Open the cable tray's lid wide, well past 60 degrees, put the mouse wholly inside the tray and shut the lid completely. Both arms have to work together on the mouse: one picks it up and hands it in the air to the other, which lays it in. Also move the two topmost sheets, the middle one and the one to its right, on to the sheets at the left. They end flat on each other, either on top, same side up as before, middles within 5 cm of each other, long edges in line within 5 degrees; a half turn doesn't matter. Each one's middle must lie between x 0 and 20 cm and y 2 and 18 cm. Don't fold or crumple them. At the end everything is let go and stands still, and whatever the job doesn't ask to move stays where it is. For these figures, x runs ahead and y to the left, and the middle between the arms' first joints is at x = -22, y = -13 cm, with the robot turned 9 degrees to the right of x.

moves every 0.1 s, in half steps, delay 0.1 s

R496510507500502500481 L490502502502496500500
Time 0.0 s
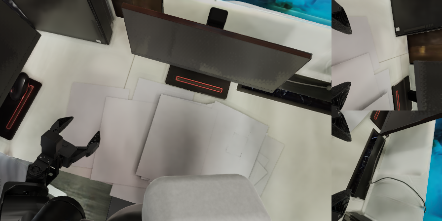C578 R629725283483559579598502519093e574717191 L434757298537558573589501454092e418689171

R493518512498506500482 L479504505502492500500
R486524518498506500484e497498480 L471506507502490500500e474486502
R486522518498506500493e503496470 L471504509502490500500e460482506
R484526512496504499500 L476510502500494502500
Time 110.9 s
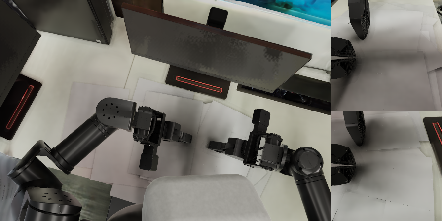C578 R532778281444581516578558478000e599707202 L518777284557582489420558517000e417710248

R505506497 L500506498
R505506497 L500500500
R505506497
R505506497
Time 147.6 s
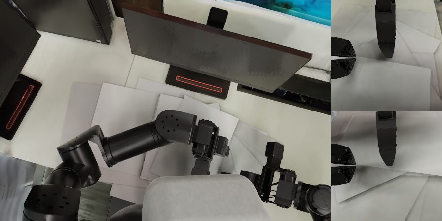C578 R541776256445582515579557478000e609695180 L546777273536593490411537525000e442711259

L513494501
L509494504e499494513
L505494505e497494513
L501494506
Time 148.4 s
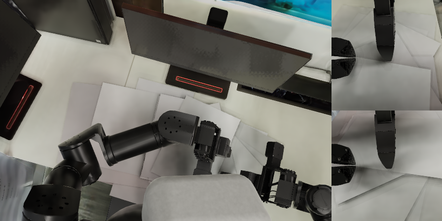C578 R540776256445582515579557478000e609695180 L547776273536593490411538525000e443711260

hold
hold
hold
hold
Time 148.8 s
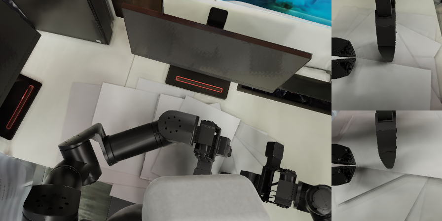C578 R540776256445582515579557478000e609695179 L547776273537593490411538525000e443711261

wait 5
R503500497
R507500496
R511502495
R512502497
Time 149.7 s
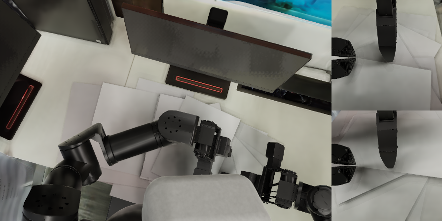C578 R541776255445582515579557478000e609695179 L547776273537593490411538525000e443711261

R512502497
R512502497
R513504495
R511504495
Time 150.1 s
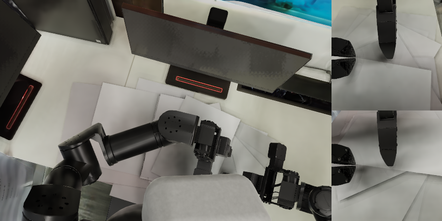C578 R542776255445582515579558478000e610694179 L547776273537593490411538525000e443711261

R509506496
R506508499
R504510499
R502508500
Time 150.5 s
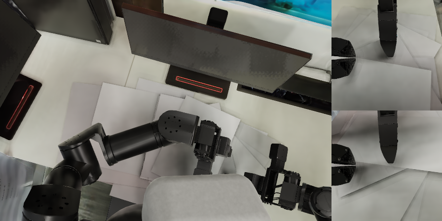C578 R544777255445582515579557478000e610693178 L547776273537593490411538525000e443711261

R500508500
R502508500
R501508498
R500508498
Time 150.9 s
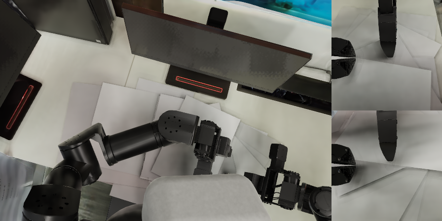C578 R544778255445582515579557478000e610694179 L547776273537593490411538525000e443711261

R500508498
R500508498
R503510497
R500500500
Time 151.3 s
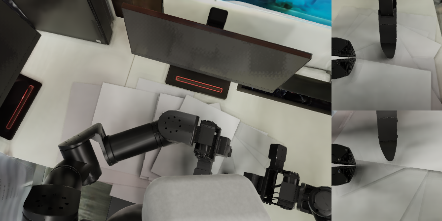C578 R543779255444582516579558478000e609694179 L547776273537593490411538525000e443711261

R500500500500500500500
hold
hold
hold
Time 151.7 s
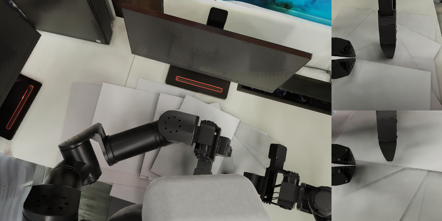C578 R543779255444582516579558479000e609694179 L547776273537593490411538525000e443711261

L506500499
L512500499
L512500497
L511502495
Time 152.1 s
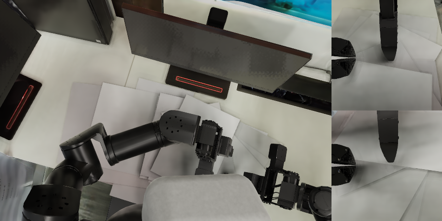C578 R543779255444582516579558479000e609694179 L549776273537592490411538525000e444710261

L511504493
L511504493e508492515
L505506497e502490518
L498508499
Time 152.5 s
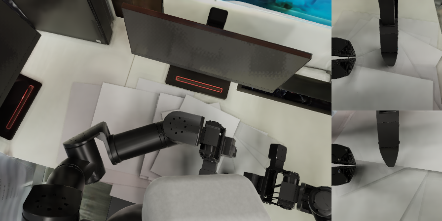C578 R543779255444582516579558479000e609694179 L552776273538592490411539524000e445710262

L495510497
L497510497
L497510497
L497510497
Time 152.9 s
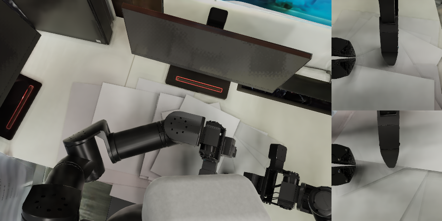C578 R543779255444582516579558479000e609694179 L551777273537592491411538525000e445709263

L499510496e499492513
L497510497e498492515
L496510499
L495510497
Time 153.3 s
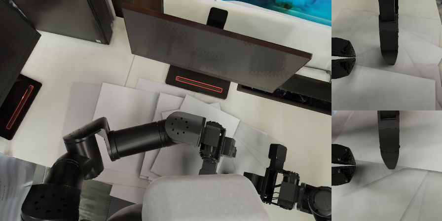C578 R543779255444582516579558479000e609694179 L551778273537592491411538525000e445708264

L497506497
L497504497
L498504499
L498504499
